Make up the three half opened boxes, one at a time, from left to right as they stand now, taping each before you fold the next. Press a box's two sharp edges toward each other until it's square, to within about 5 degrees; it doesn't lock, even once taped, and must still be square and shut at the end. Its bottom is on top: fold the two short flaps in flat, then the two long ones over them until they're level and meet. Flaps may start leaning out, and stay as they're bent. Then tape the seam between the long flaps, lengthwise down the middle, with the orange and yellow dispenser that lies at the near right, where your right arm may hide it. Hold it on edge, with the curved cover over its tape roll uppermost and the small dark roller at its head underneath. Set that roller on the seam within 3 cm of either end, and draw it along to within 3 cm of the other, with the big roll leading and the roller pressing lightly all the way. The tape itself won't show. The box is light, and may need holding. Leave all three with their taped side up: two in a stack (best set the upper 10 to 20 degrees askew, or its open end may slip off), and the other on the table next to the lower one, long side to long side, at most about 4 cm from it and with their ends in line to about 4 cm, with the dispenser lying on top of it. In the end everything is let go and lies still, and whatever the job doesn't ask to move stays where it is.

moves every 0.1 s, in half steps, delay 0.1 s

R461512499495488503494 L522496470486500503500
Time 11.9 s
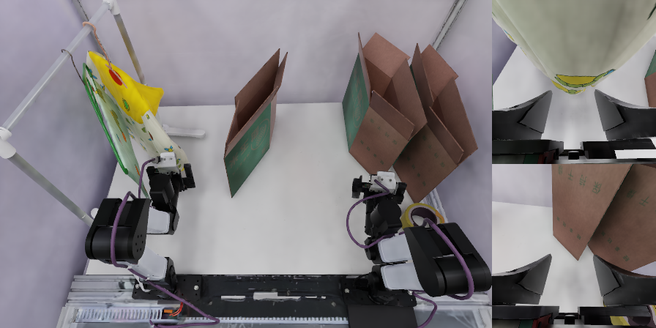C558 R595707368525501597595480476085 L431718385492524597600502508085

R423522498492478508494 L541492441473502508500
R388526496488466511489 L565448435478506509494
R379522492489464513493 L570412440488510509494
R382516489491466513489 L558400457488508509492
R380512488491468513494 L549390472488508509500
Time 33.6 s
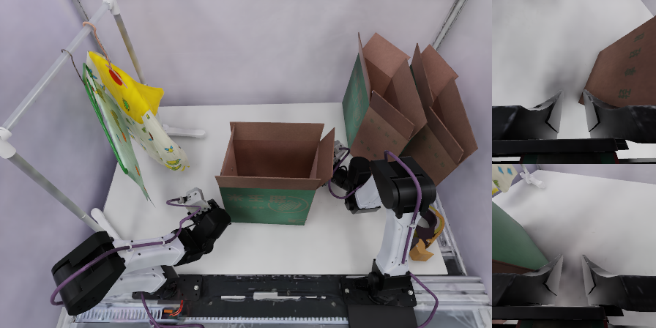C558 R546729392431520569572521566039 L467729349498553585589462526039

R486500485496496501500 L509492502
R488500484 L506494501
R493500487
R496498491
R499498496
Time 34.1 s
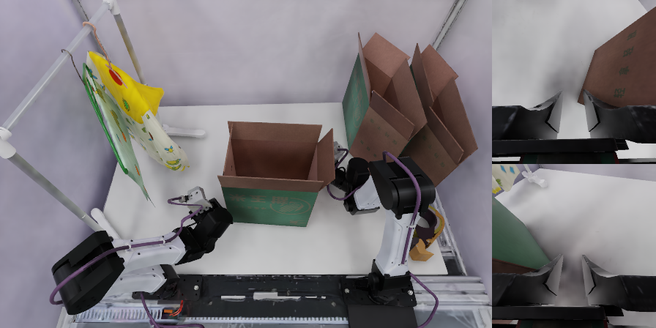C558 R544729390430520568571522567039 L469728350499553584588461526039

hold
hold
hold
R520510491486492495485 L477504481489514513484
R540522480471486492485 L455510459477528524484
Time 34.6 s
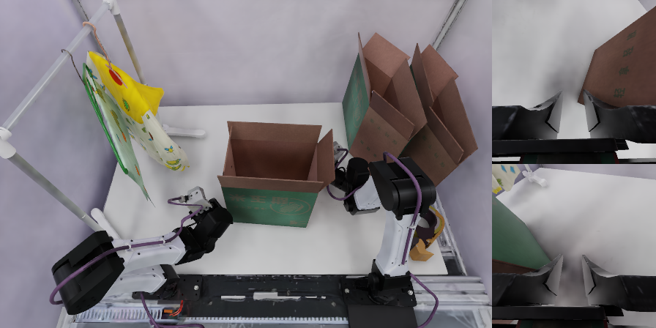C558 R544729389430521568571523567037 L469728349498554584588461526038

R547480472472482488485 L463472474473538525485
R550432478483482488495 L478444493471544523500
R537392473490480486493 L496424507469550524494
R529378466495478487495 L509412510470556522495
R530392454490480484493 L509416502470560522493
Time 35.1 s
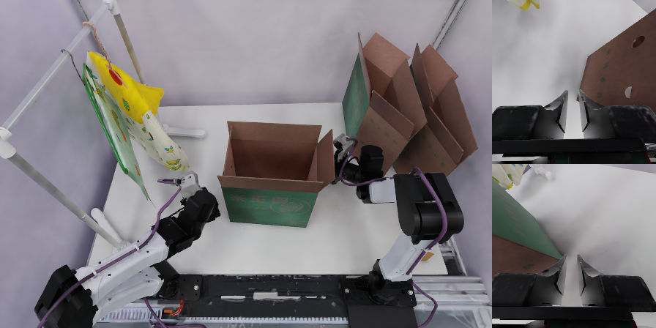C558 R550714385425531558566525571018 L465710354507559580594468515018

R532404443486480483500 L510418498470562522500
R526410430485480481494 L512412499470564520494
R523404425489478478500 L515408501472564519500
R518400413492474477495 L521406501474566519495
R515398406494472475500 L524408498473566517500
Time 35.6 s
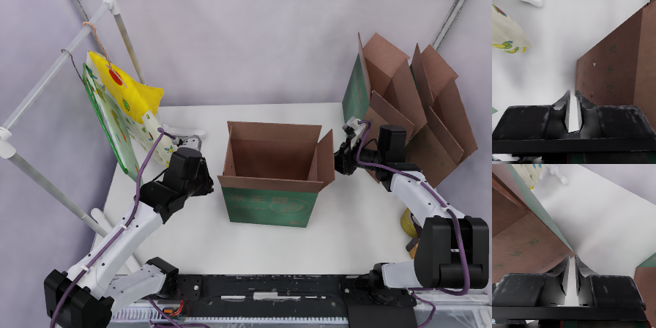C558 R554692376423538551561518577010 L466689360520568571597478495011

R514394412498476474500 L525404509479560513500
R512388419500480475500 L523400517482552510500
R492394440503488479494 L540408519487542507493
R472402459506494480494 L559416515493534504493
R441428483504498483500 L581440501496526499500
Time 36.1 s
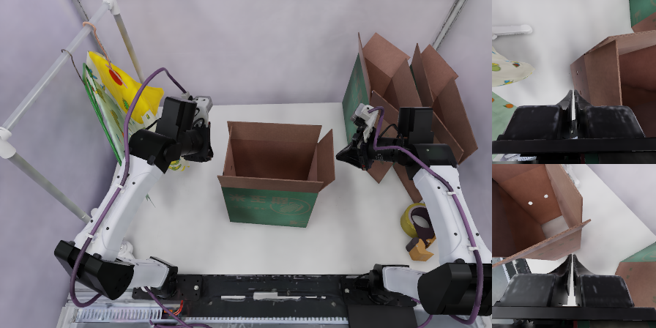C558 R554667364423545545552505585001 L471665369530573561595484472001

R419446507502502483500 L597456491499520496500
R405474525501502487500 L598486489501516494500
R396498539500502490500 L594506496502508493500
R410544528497496495500 L563560479492506502500
R426572516495490497500 L543598463483508508500
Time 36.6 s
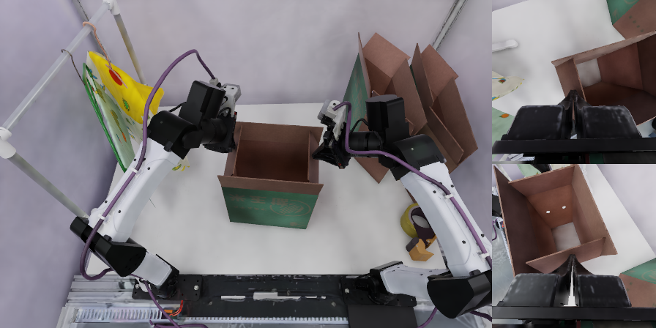C558 R532660358422551536542501591000 L489660367538573557590484460000

R495540524502496510500 L513548452487512505500
R552504537509502520500 L493466444496514499500
R596462547519506528500 L494366465519508483500
R613444543526502531500 L496316476533504474500
R584450544523484525500 L518344446536504471500
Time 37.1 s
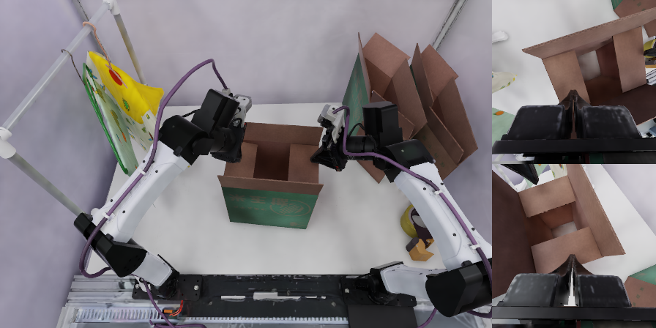C558 R539665362420546539546506589000 L491659362538575554589485457000

R557466550515470521500 L534396418531504474500
R527476561506460517500 L557458386523506476500
R514478567502454516500 L571482384523506474500
R510462601512462516500 L592490386521510468500
R510446635522470515500 L609484388522514462500
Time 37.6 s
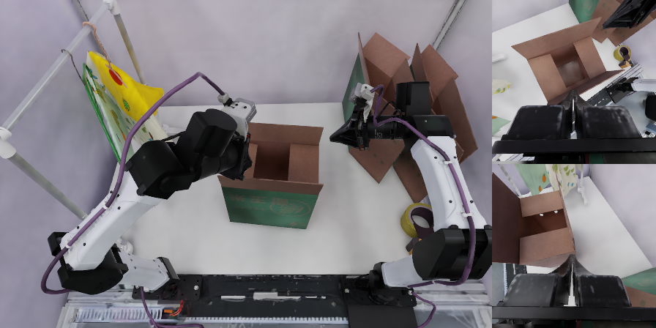C558 R550658376410534528531504595000 L501643339555556562581482444000

R480466607520480516500 L618514427517510467500
R450494567512486518500 L619548463510504475500
R428540499492490510500 L608584505504500491500
R413556469484492504500 L601600519500504500500
R432514455495494497500 L580558549499506496500
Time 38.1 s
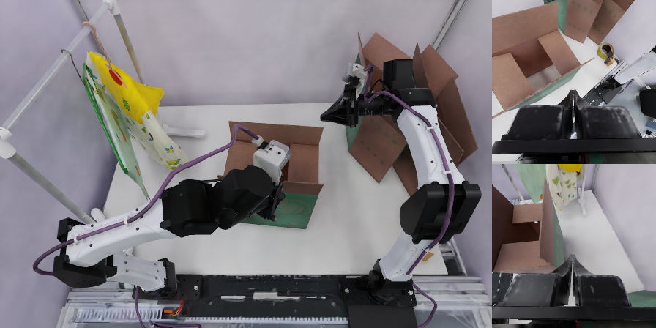C558 R541661386406527519521505598000 L520655328562550560576482437000

R456472455508500490500 L555510575502506489500
R481460455514502490500 L536482600504504483500
R494476448513504493500 L527474613508502482500
R498504449505504495500 L530498592508506484500
R500526459 L530522573507508488500
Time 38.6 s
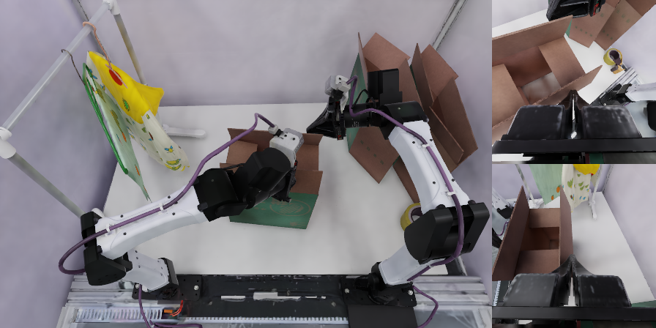C558 R534656375406529518519500598000 L525660343560550563578480441000

R501530485 L522552548504510493500
R502530500503504497500 L511582530500510502500
R502540508505504495500 L510568516499510502500
R501550506504504493500 L511540510500510500500
R500560500502502491500 L512514505501510498500
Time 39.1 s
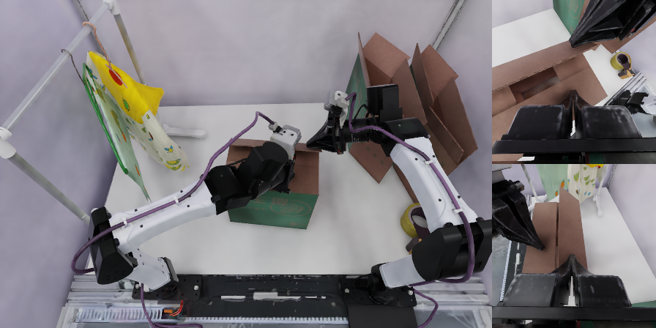C558 R534661368407531518519502598000 L526669351559549564579480442000

R501566498500502492500 L509514504501510498500
R503552497496502493500 L500526500497510505500
R507538496494502493500 L493536496494508510500
R505492505499502494500 L495500497496506507500
R505460511501502496500 L498464499497506505500
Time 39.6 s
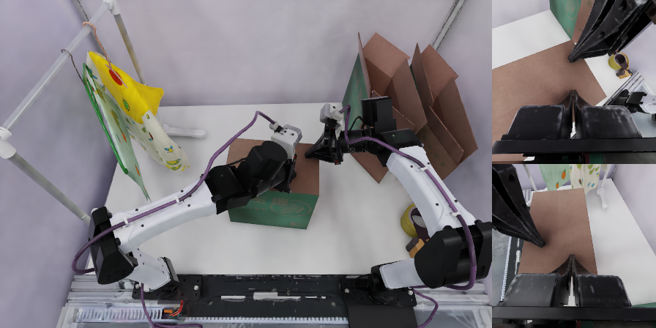C558 R533669365407534517519504598000 L526669352561548562577479440000

R503448514503502495500 L502450501499506502500
R501442520508502498500 L505440503501506498500
R500474518 L500462500
R502502516 L498488499
R502510516495502495500 L498502499499504504500
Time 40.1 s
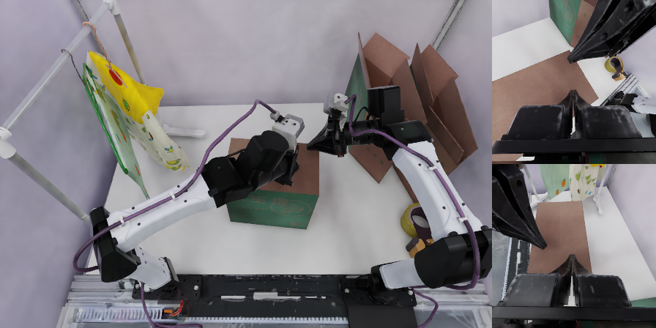C558 R533659365407533519520500598000 L527661352562547563577479440000

R502510518
R503508520
R502508518 L500496500
R502506510 L500494500
R503500505 L500494502
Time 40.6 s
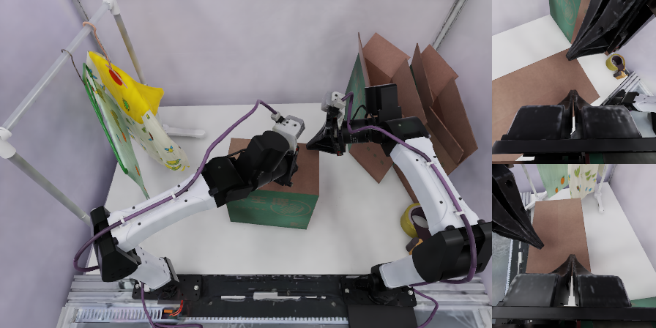C558 R533661367408535518520503598000 L527661352562549562577480439000

R502496501 L500496500
R500496502
hold
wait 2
R545508491495520497514 L476484520493488471514
R590516483488540495508 L450468541486474442509
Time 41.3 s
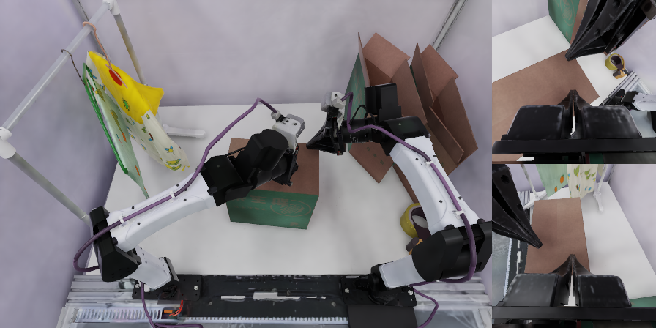C558 R534661367408535518521502598000 L527661352563548561576479438000

R627528472484558494511 L416462555484464426513
R644534466480566494500 L402442554488460414500
R635548462476566495509 L406426547495462411511
R629564465472566496507 L410430544499464410508
R627580465469566499510 L410442544501466411512
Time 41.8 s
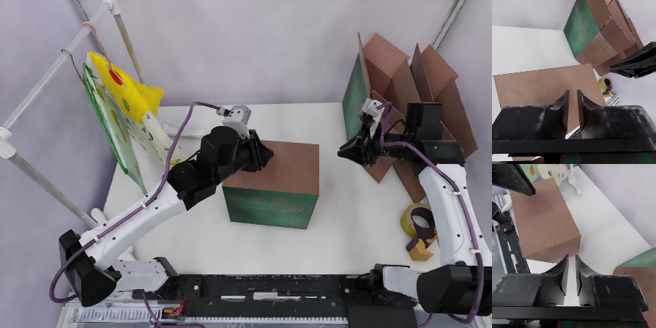C558 R557664364421540547553505585015 L507658363559532574576449461018

R625582462471568501506 L405450543502466413507
R622582459473568500510 L404454539506468412512
R618582453477568499507 L402454536510468411508
R618580451480570501510 L405464531511470409513
R617582449482570500506 L408472526513472408508
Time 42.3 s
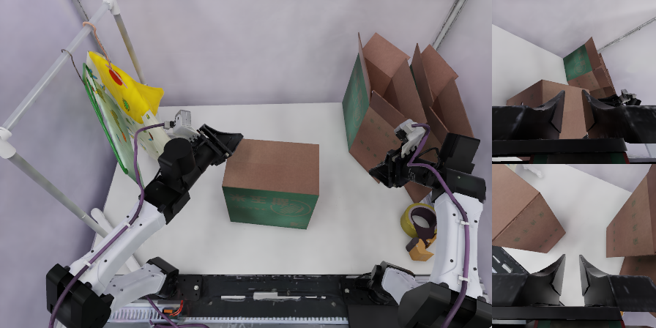C558 R582677357449549570584513553029 L485656373545508589554419480035

R619578449485572499510 L426498518510478411513
R622574450487572499506 L441520510506482414508
R626572449491574496510 L469540501498492424510
R632570448490574494506 L489552498492496434505
R637570447489576490511 L499546496492498450506
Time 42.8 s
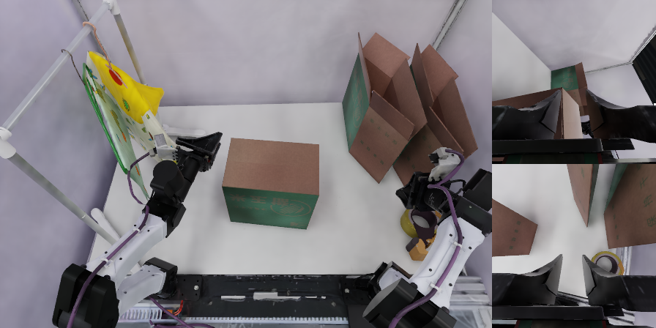C558 R606690346485557581599515508042 L474665378532495595518402489051

R643568445487576487507 L501534494495498462500
R642572450482572484512 L498510492502498473500
R641576452475568481508 L500494492506498480500
R617576474470552485511 L500490490505500486500
R597572491468540485506 L500494490504500491500
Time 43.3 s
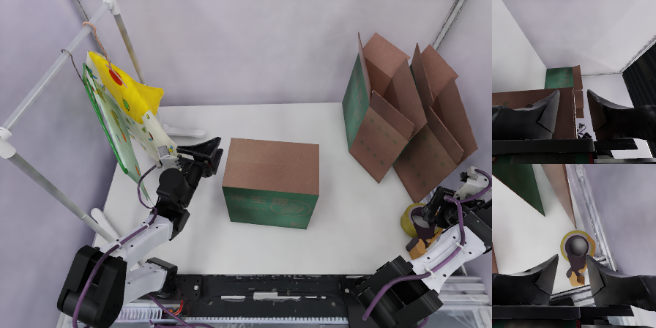C558 R630703337522566571594506465058 L473672379530495595503400494055

R568556502474526488506 L502500489502500493500
R547540507483518488500 L502500489502500493500
R534518504491514490500 L500500492
R523506503498510490500 L499498494
R515504503501508494500 L498496499
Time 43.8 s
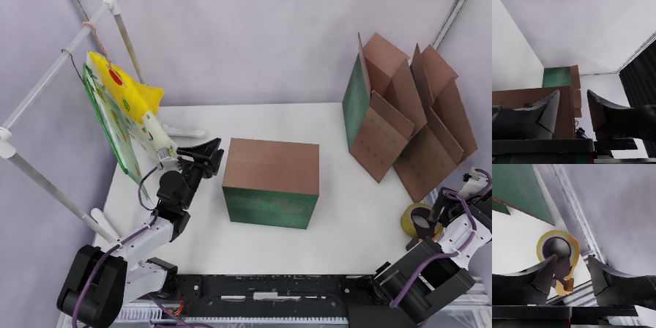C558 R639713336533576557589496454064 L473672378530493595500400493055

R509502504503506495500
R507502504503504497500
R505504505
R503504503
R499506502
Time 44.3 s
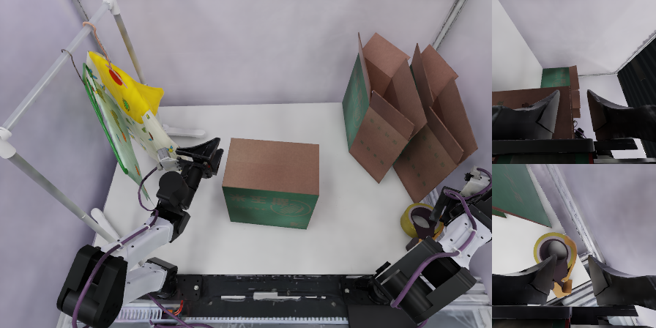C558 R641712337536574557588494452064 L473671378529492595498400492055

R496508499
R495508497
R498504499
hold
hold
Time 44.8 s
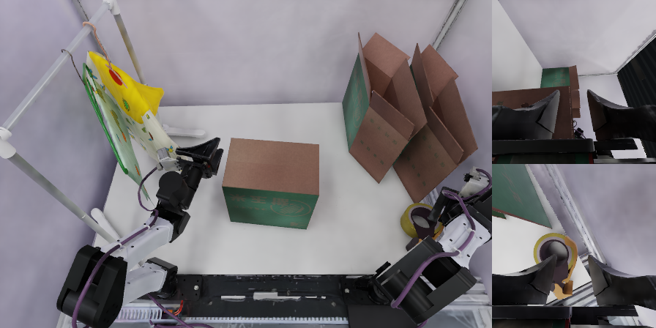C558 R641713337536574556587494452064 L473671378529492595498400492055

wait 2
R507512504501500496500
R514526509504500493500
R514544509504500493500
R512552507502500493500
R505556503501500496500
R500558498498500500500
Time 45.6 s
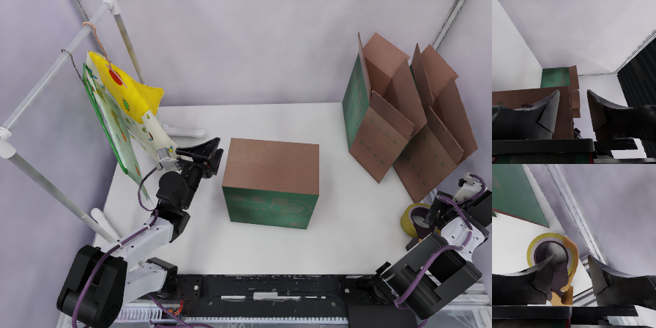C558 R641721337536574556587494452064 L473671378529492595498400492055

R500538500
R502516501
R508496506
R507494504
R503496503501500498460
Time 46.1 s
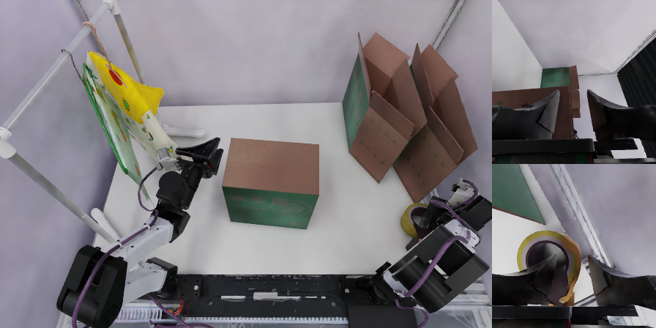C558 R641727336536575555587494451064 L473671378529492595498400492055

R502498501501500498460
R500498500500500498460
R500500498500500498471
R497502497498498499474
R497502497498498500475
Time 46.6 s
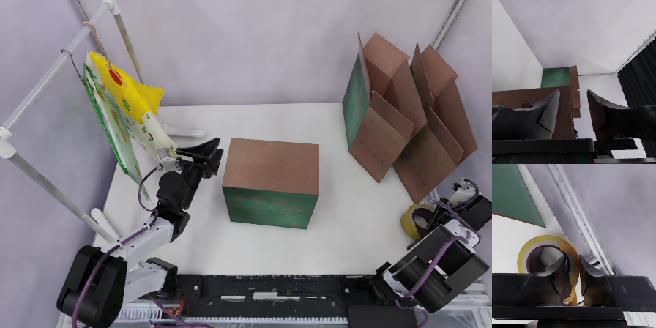C558 R641727337537574556587494450026 L473671378529492595499400492055

R497502497498498500475
R497502497498498500475
R487510489495498505490
R475520481490498511490
R478490485492498510490
R478462487494498510490
R473430484503500505490
R474396488514502497490
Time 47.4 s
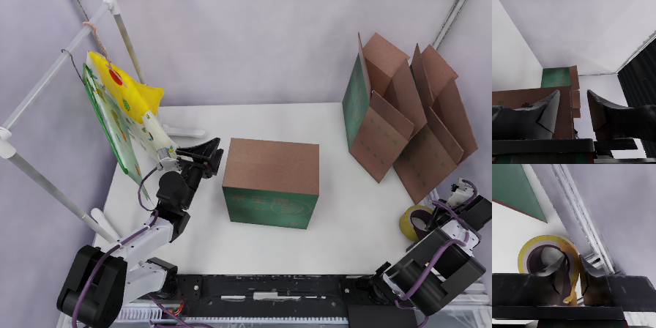C558 R638727335534577554588495452026 L473671378529492595499400492055

R477360491529504477490
R473340492541504464490
R464334503545498456490
R452342514545492454490
R437358536539480458490
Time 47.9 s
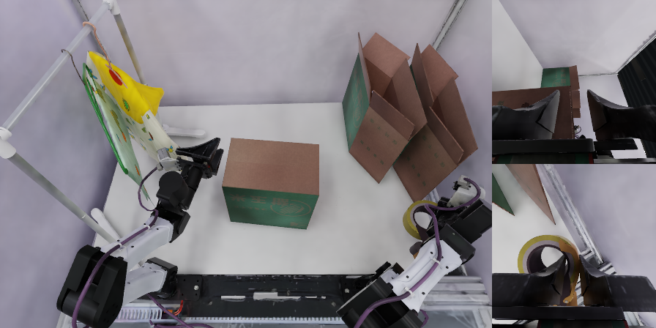C558 R632703331548559565586483451026 L473671378529492595499400492055

R430362552537474456490
R428358562536468454490
R431348564540468451490
R432334559546470450490
R433312557555470448490
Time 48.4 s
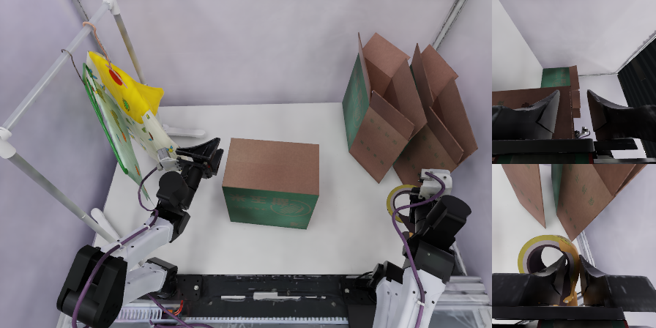C558 R611687341535537586591466477026 L473671378529492595499400492055

R433294549566472447490
R433284539571474452490
R431282523572478458490
R428278509574478466490
R423282496574478476490
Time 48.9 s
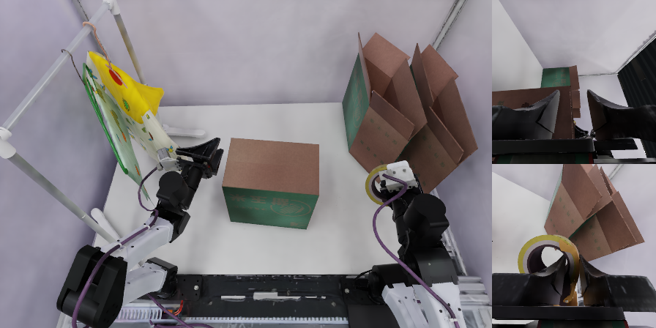C558 R594670349514513598583445495026 L473671378529492595499400492055

R420290484570478485490
R423312479563478495490
R430330475552480504490
R458358479542488511490
R477376481534494514490
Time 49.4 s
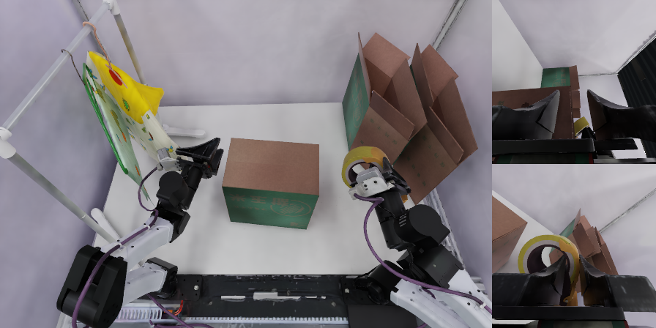C558 R570649348485487598573431502026 L473671378529492595499400492055

R500396484529500518490
R511410487524502521490
R516418488522502522490
R516422488520502522490
R514422489520500522490
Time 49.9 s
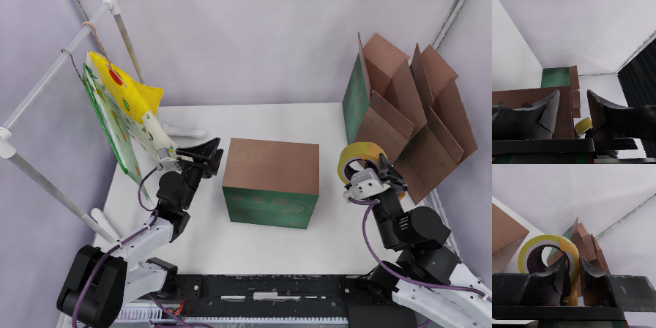C558 R569646348485484598571430500026 L473671378529492595499400492055

R514422489520500524490
R510428489520500522490
R506448492514498517490
R501474498509500510490
R498494500
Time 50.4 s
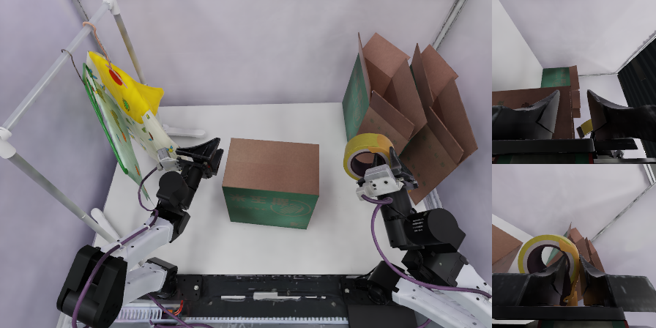C558 R571636346487475596577437494026 L473671378529492595499400492055

R495502503
R497506503
R496508501
R498508500
R498508500
